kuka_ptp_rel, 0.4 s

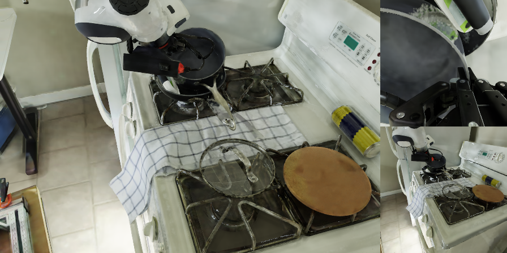R joints 58 8 -26 -125 71 164 -81, 575 352 139, 43 54 -73, -77 64 3, 6. Camera 273 -395 603, 32 65 -69, 90 -44 0

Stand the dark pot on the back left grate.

PTP_REL {A1 -0.47, A2 -0.27, A3 -3.27, A4 6.24, A5 -21.13, A6 -7.48, A7 17.90}
GRIP(0.0)
